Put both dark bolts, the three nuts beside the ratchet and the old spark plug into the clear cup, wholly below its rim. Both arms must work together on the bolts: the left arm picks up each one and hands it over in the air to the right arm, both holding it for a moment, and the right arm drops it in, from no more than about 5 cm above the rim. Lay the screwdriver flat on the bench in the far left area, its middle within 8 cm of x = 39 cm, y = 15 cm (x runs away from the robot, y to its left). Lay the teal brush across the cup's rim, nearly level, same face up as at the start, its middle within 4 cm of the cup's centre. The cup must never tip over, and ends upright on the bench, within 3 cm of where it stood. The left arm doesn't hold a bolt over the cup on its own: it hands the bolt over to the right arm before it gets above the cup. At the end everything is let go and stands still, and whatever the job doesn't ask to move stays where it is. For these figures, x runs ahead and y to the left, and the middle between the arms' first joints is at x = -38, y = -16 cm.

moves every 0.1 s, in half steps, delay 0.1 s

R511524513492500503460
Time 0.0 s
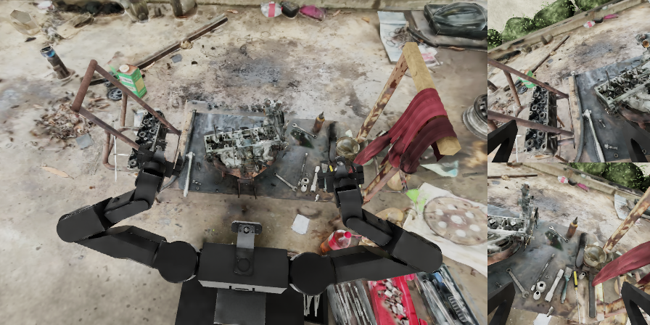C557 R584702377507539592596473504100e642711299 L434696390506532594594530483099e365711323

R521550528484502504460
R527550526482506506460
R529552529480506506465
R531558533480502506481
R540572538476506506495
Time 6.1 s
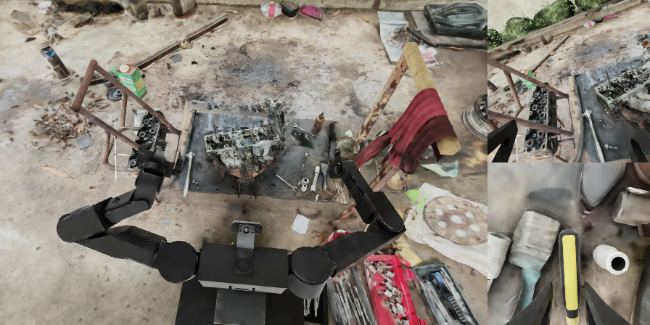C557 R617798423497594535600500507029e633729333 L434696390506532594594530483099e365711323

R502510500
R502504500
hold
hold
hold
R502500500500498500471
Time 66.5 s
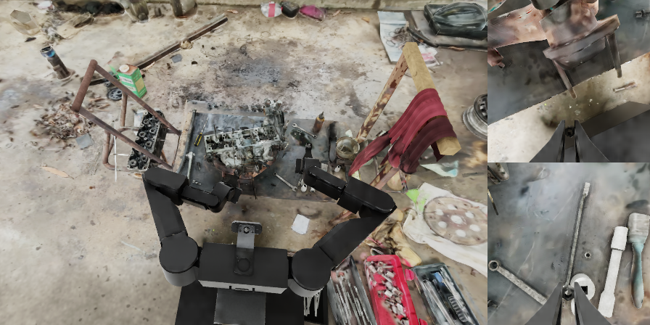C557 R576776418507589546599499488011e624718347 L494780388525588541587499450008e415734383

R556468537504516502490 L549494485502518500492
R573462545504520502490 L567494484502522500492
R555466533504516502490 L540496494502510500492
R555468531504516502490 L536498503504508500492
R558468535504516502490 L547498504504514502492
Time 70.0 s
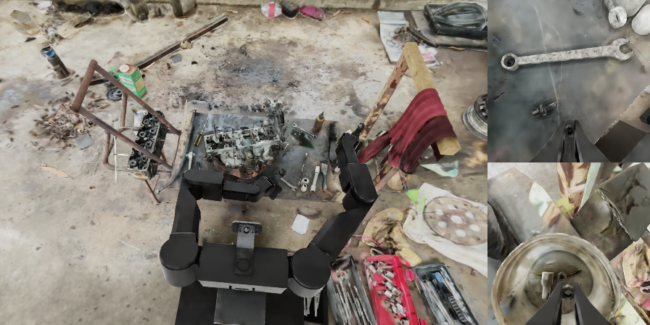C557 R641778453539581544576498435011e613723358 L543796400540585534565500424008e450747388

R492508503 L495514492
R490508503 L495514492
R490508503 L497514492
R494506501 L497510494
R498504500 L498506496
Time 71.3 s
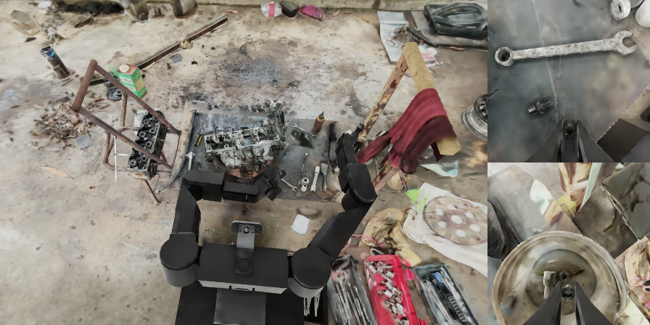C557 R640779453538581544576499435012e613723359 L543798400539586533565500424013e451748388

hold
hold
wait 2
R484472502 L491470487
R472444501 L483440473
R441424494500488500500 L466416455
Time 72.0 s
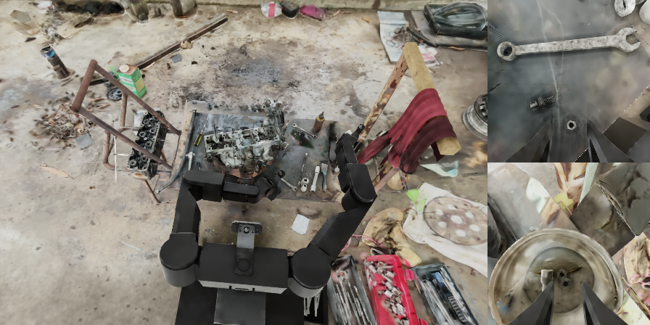C557 R640779452539582542574499433026e613724359 L542798399538586533566500425032e451748388

R426404485502480500500 L442406455506502497500
R431428472500476500500 L430426460
R444460463498478500500 L438444464506504495500
R446476461496478498500 L439454468504500496500
R465476475500486498500 L462466481
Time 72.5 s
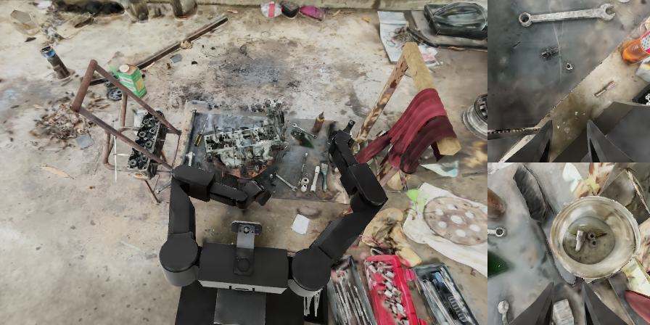C557 R621768447528585543583501444026e618717353 L528785387538587532566499425032e440740389

R466472477502486498500 L457470494506498497500
R459476468500484500500 L440470500506490497500
R448476459498480500500 L420468500506488499500
R467478475500486498500 L452472499506494499500
R465482475502488498500 L454476500506494499500
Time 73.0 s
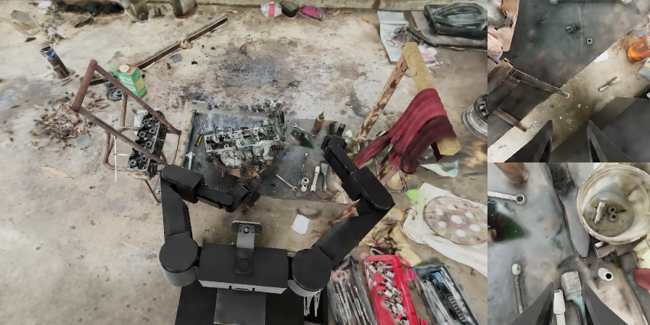C557 R611767440522587544589500454026e622716349 L516781384536586535571498430032e431737388

R459486466502486498500 L440478506506488497500
R446488459500480498500 L419478510506484499500
R467488471500488498500 L446482507504490500500
R467492473500490498500 L452480507506492499500
R461494466500488500500 L441478512506486497500
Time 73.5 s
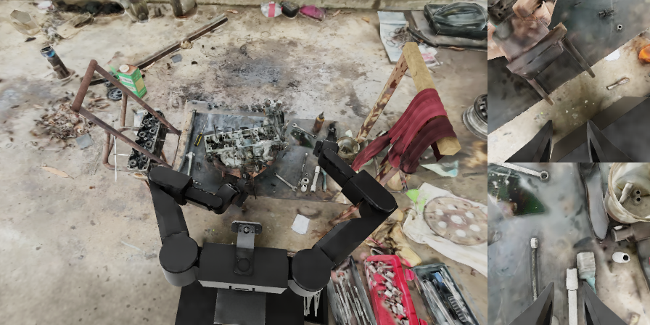C557 R599767434517587546594500465026e624716347 L502779384533586539578499437032e419735384

R446498457500482500500 L419480516506482499500
R467498467500488498500 L447482513504488500500
R467500469500488498500 L453482512504488498500
R460506464500488498500 L441482516506484497500
R445510453500484498500 L420482522506478497500
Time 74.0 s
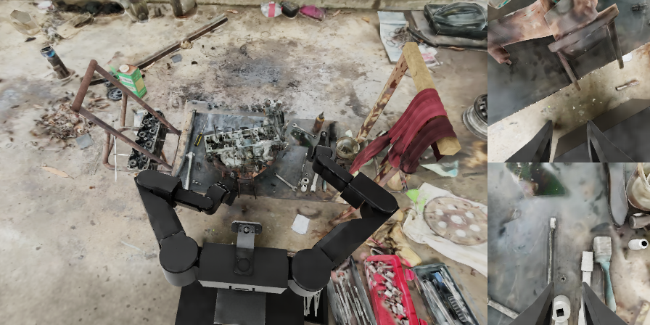C557 R588767427512587547597501474026e624716346 L488778387527586544585500447032e408733379

R465512465500488498500 L449484513504486498500e451502467
R465516465498488498500 L455488516502486498500
R460516462498488498500 L448496521500482498500
R441518453498482498500 L423494535502474500500
R461516466498488498500 L448494525502482500500
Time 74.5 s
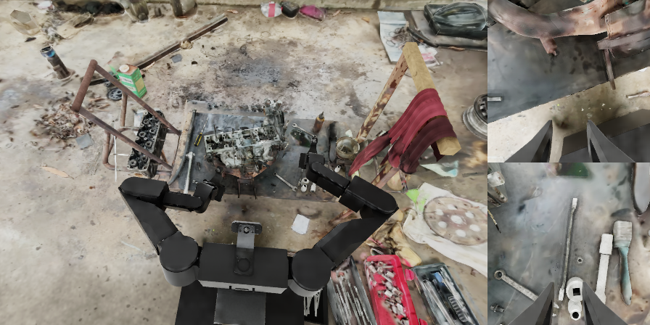C557 R578769420508587548599501483026e624717346 L474776391521584549591500460032e395733371

R457516466498486498500 L455498534502480500500
R446516461498484498500 L450498547502474498500
R433520452498480498500 L435498556502468500500
R429522452498480498500e484522520 L440500564502468500500
R431522450498480498500 L450502569502468500500
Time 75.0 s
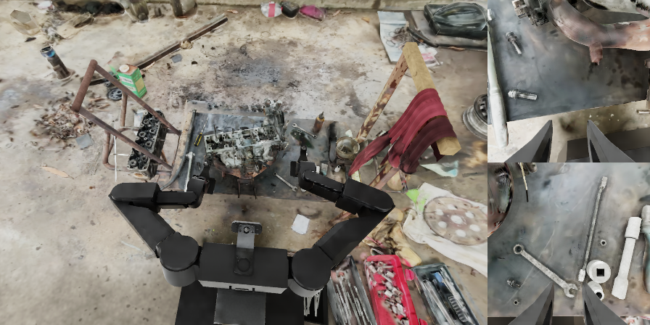C557 R566772412503588548600500493026e622719349 L463776400512584553597500477032e389733365

R433520450496480500500 L454502571502470500500
R435512454498480500500 L461502572502470500500
R438514456500482500500 L463504576502470500500
R440518456500482500500 L475506573500472500500
R444530461498482498500 L478512568500474498500
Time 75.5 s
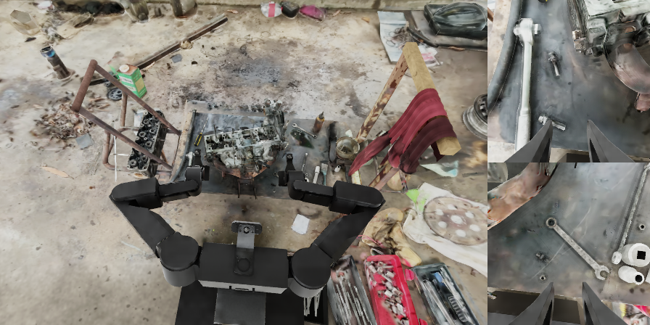C557 R551776403497588547600501505026e617723354 L453778416498583555600501501032e389734365

R457534470498486498500 L480514562502480498500e517528510
R467534475498490498500 L479516552502482498500e513530507
R482520482500492498500 L487514531500488498500
R491520491 L496514520500494498500
R498522496 L500516516
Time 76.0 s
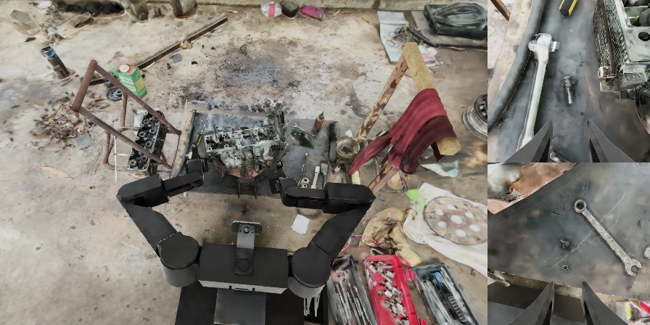C557 R543782398493589546599501513026e613728359 L448782427491583555599501514032e392739367

R497530494 L499524512
R500524498 L499520512
R500518502 L499512512
R505518506 L501510510
R505520506 L503510508
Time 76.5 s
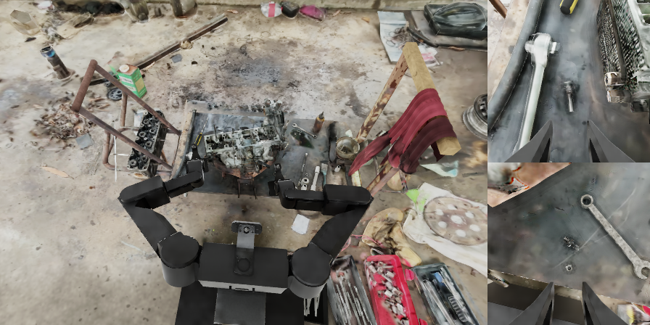C557 R542786397492589546599501515026e612731359 L448787429491583556599501515032e393743367

R507520505 L501512508
R507518505 L501510508e506522499
R507512505 L501504506e506518499
R506508503 L503500508
R506504503 L503496506
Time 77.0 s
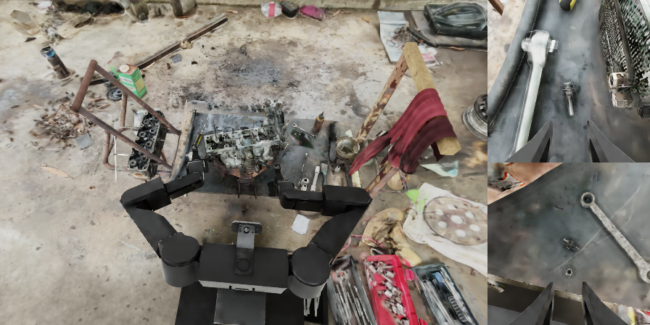C557 R542788398492589545599501515026e612733359 L448789429491583556599501515032e393746366

R504504502 L503496506
R504504504 L503496506
R504504502 L503496506
L502496504
hold
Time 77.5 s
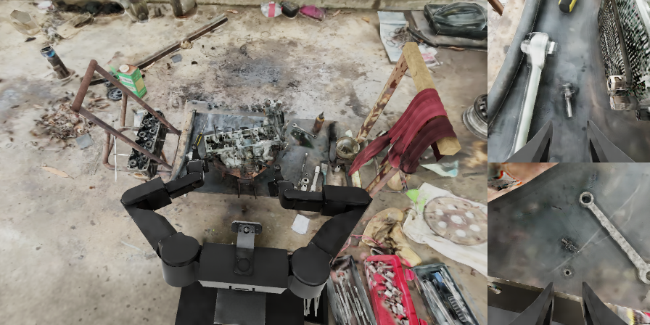C557 R542789398493589545599500514026e612733359 L448789430491583556599500515032e393746366

hold
hold
R500510504 L498510504500496500490
R499522506 L499520508500496500490
R498532504 L501532506498496500494
R496534502 L496534504
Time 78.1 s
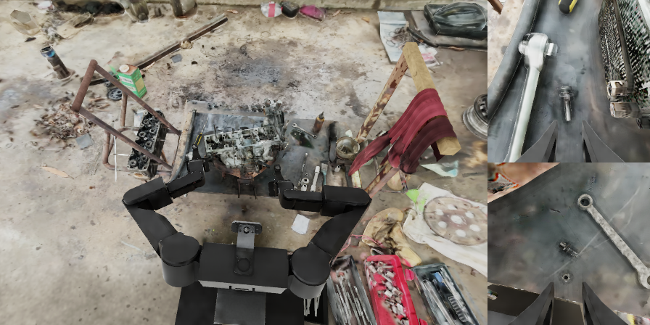C557 R542791399493588546599500514026e612734359 L448791431490583556599500517022e394747366

R498520502 L498522502
R498516500 L496518502
R498516502 L498518502
R496520500 L498522500
R498516500 L500518498
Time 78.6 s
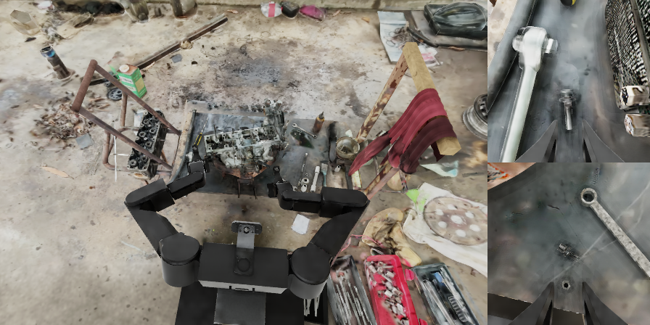C557 R542796400494589546599500514026e611738359 L448795432490583555598500518022e395751366

R496514500 L500516500
R498514502 L500516502e506522495
R496518500 L498520502e505524493
R498512500 L498516500
R496506498 L498508498
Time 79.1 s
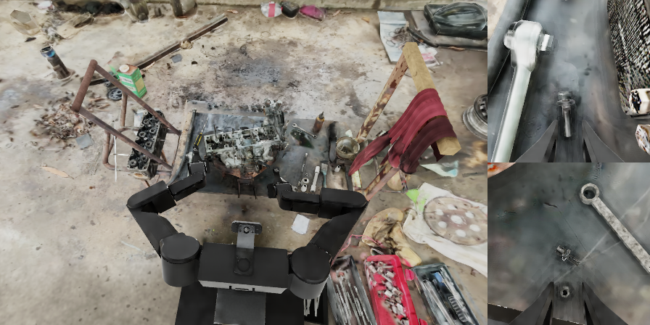C557 R542798401494589546599500514026e611740359 L448798433490583556598500518022e396754365

R498502498
R498502498
R498502498
R498502498
R498502498
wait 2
R500502500500500500474 L500500498500498500478
R500500500500500500474 L500500500500498500478
R500500500500500500488 L502500500500500500491
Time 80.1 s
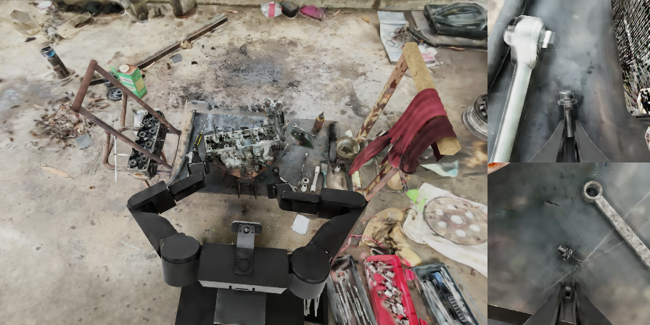C557 R542799401493589546599500514010e610740359 L447799433489583555598500518008e396755365

R500500500500500500492 L502500500500500500494
R500500500500500500492 L502498500502500500494
R500500500500500500492 L500500500502500500494
hold
hold
hold
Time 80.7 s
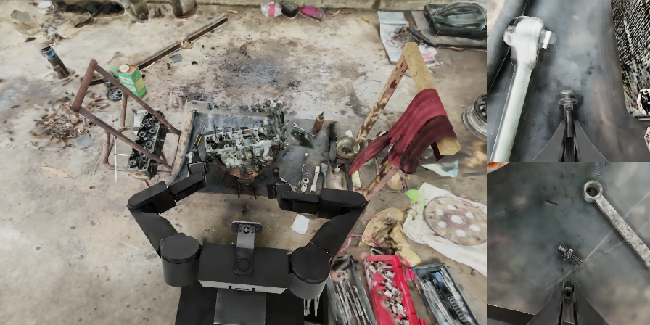C557 R542799401493589546599500514009e611740359 L447799433490583555598500519007e396755365

hold
R506470499
R514442499
R514434503
R525426514506502501492
R540430514502506502492
R548418524506508501492
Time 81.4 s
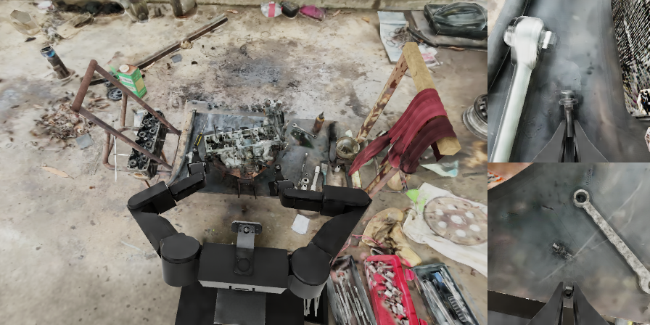C557 R544793400495590543599499514009e612735359 L447799433490583555598500519007e396755365

R558426535508512501492
R562444538508514501492
R570456542506520501492
R556464535504516502492
R552462537506514501492 L500486500
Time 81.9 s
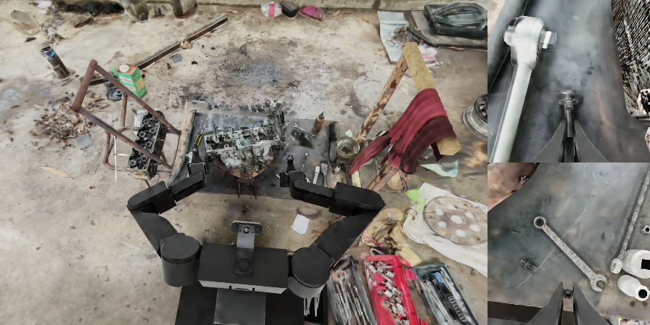C557 R557782407499589545600499505009e619726352 L447799433490583555598500519007e396755365

R560460541504516502492 L500474498
R577454549506522499492 L498458500
R562458538508518499492 L500462504
R554462535506514501492 L492448503506502501494
R560462537504516502492 L483440494506502501494
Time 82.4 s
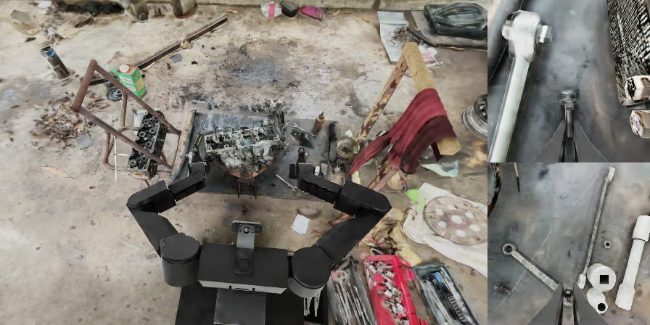C557 R568779414504589546600498494009e622723349 L449798431491584553598499518007e396754366

R579454547506522501492 L483430490510502503494e475466492
R560458537506516501492 L487444495508502503494e483478494
R557460533506516501492 L501460494508508499494
R560458537506516501492 L499458492514512499494
R577452545506522501492 L497456486514514501494
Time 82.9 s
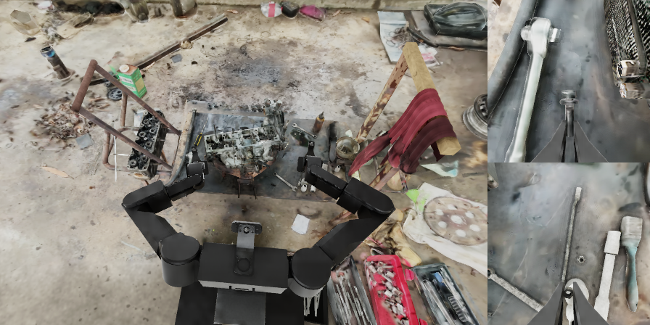C557 R580775421509589545599498484009e624721347 L447790427491583555599501515007e393750364

R562458534506518501492 L493472489508508501494
R559460533506516501492 L499480490508508501494
R562460534506516501492 L501480488510512501494
R579454545506522501492 L499476486512514501494
R557460531506516501492 L493478493510508501494
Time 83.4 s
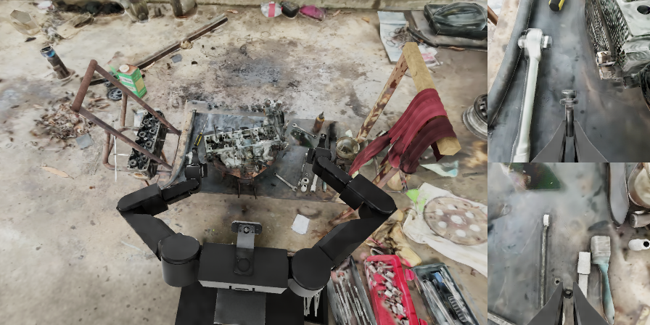C557 R593772429515588545596498472009e624719346 L449786424497579561600501504006e389749360

R555464533508516501492 L497480492508508499494
R558464537508516501492 L501478492510512501494
R575462545508522501492 L499478486512512501494
R548462536508516501492 L497482490508508501494
R544466536508514499492 L499484490506508501494
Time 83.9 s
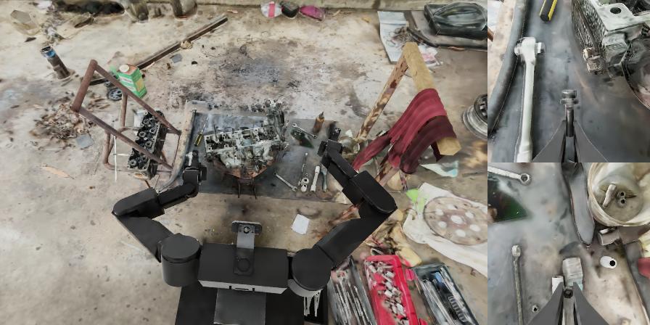C557 R608769436521588543591498459009e624718347 L450784422502575566600501495006e386750356

R550470541510516499492 L501480492510512501494
R567470548510522499492 L499480488512514501494
R549472531508516501492 L493484491506508499494
R549476533510516499492 L497484492506508499494
R556480541510518499492 L501480494510510501494
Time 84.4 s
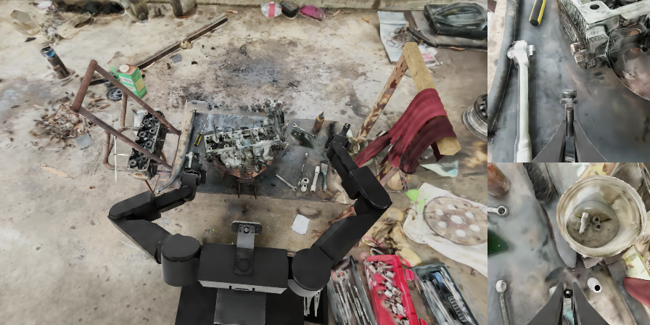C557 R619769443528586543586498448009e620718351 L451783420509571570599503485006e383750353

R564488544510522499492 L501482486510512501494
R545488528508516499492 L497484492508508501494
R542506520504514500492 L497484490508510501494
R542518524504512500492 L501480490510514501494
R538528524504512500492 L497484486508510501494
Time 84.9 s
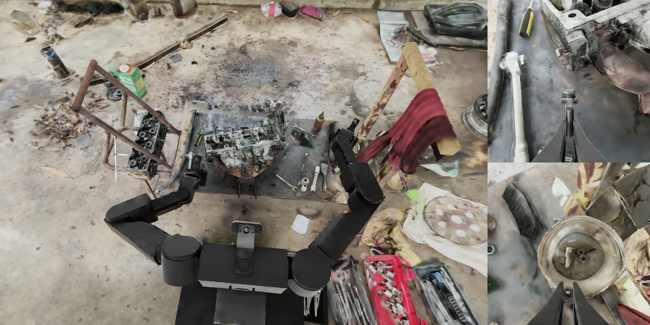C557 R630768451536582544579499439009e616718356 L453782417516566573597505474006e380750350

R527518511502510502492 L495484494506504501494
R516516504500506504492 L501484494508508501494
R511516507 L501482492510510501494
R507522507 L495484490508508501494
R505524506 L495484494506508501494
